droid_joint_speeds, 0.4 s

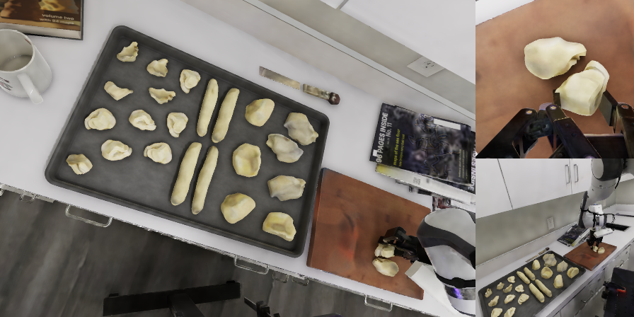R joints -25 30 -25 -125 26 152 -29, 348 -436 53, 1 -1 -100, 66 75 0, 45. Camera 449 200 724, 19 -32 -93, -7 -95 32

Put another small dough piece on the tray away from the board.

[0.04, -0.09, -0.05, -0.01, -0.08, -0.07, 0.05, 0.94]
